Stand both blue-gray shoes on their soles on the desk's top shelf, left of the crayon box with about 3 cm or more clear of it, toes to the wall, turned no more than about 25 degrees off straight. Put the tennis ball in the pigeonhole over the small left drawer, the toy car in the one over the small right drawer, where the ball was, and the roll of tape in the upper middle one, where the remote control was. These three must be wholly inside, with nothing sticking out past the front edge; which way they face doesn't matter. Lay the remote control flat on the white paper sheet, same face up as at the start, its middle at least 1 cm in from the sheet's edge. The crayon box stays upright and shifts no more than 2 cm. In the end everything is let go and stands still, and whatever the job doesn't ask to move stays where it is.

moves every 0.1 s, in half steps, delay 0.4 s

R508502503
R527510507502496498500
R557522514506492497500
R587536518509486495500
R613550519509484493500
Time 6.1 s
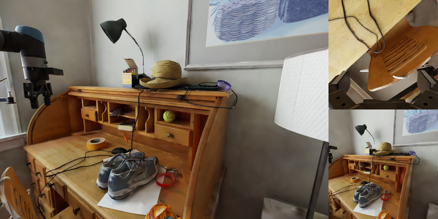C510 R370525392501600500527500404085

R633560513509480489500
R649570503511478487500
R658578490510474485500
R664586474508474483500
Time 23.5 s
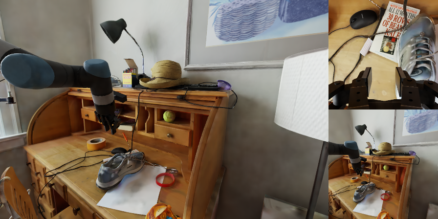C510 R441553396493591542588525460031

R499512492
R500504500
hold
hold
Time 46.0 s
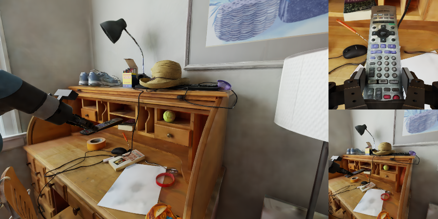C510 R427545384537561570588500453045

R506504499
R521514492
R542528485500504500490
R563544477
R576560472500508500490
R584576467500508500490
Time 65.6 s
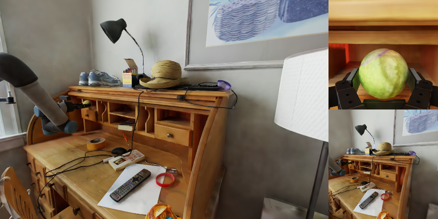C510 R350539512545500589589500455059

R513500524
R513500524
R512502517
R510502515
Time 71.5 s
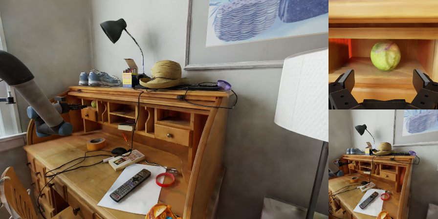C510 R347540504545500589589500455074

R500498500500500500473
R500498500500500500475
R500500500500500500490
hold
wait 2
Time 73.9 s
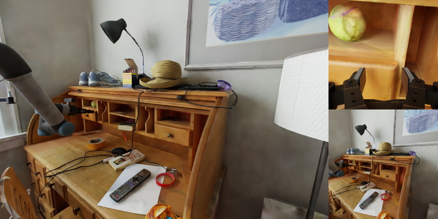C510 R366553497548528583588493453047

R537586371466510534500
R520564398475508529500
R507540434484504518500
R501516470493502509500
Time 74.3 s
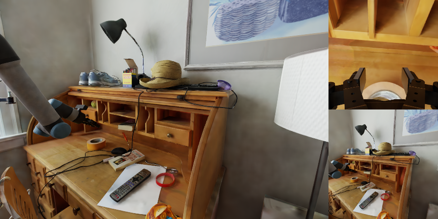C510 R384574473542563565587494451047

R501504492
hold
hold
hold
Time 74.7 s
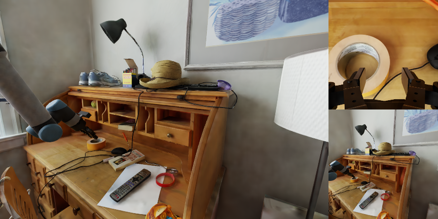C510 R388585456533579552585500447047

R510520515
R529564548
R544606573
R537606565
R519562532
R503520508
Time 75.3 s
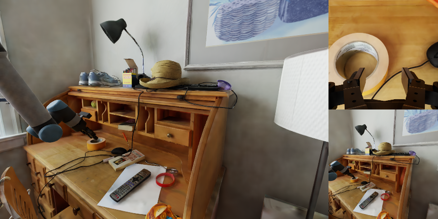C510 R389587458532579552585500447047

hold
hold
hold
R500502502500500500460
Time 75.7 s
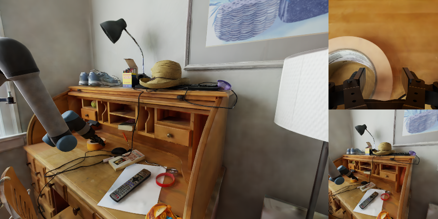C510 R395602467532579552585500447047

R500502500500500500460
R500502500500500500460
R500502500500500500471
R500502500500500500475
R500502500500500500475
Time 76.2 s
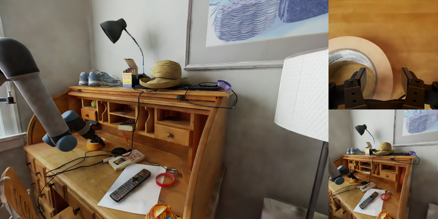C510 R394602467532579552585500447037

R500502500500500500475
hold
R493476489
R478422463
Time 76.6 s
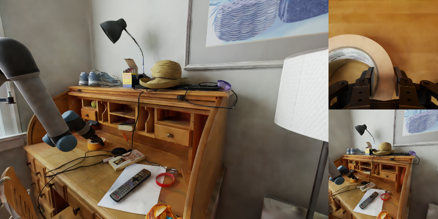C510 R394602467532579552585500447025

R463378439
R464386442
R479438468
R495480491
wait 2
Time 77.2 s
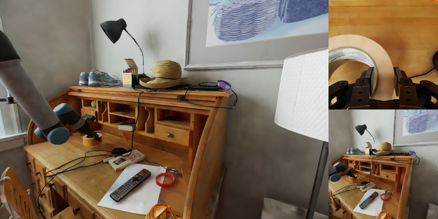C510 R390588460532579552585500447025

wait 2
R502490500
R506470503
R511442505
R517408508
R519380506
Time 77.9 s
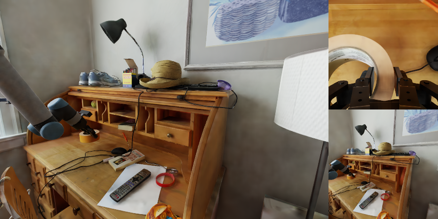C510 R388583458532579552585500447025

R516354500
R509336491
R500324478
R488318466
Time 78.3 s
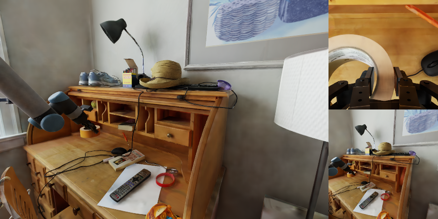C510 R390573458532579552585500447025

R477318453
R466326444
R459342437
R455362437
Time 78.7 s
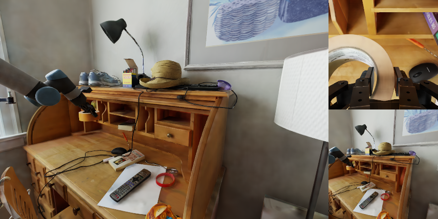C510 R391544456532579552585500447025

R456386443
R463414454
R475446469
R489474487
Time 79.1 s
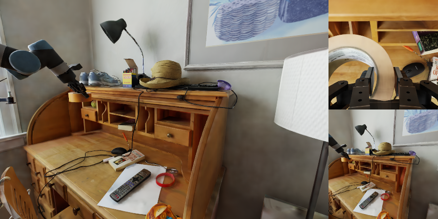C510 R385514445532579552585500447025

R498490498
R502494500
R502496500
R500496500
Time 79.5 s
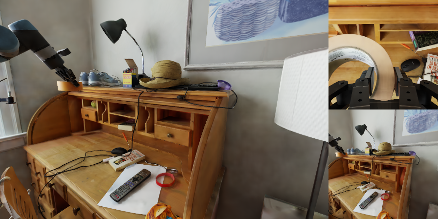C510 R379501438532579552585500447025

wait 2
R511492509
R539476533
R579458563
R615448591
R637450606
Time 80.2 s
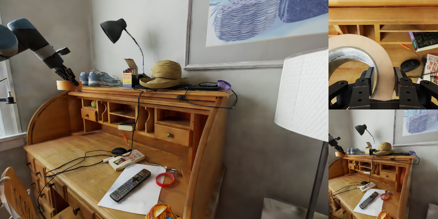C510 R379500437532579552585500447025

R647460609
R640476598
R618490580
R577500551
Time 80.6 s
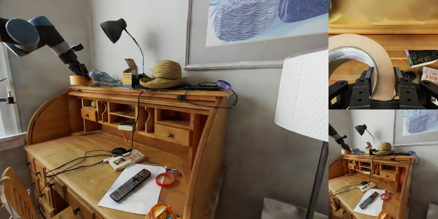C510 R394492450533579553585500447025

R538506524
R509506507
R502506500
R502506500
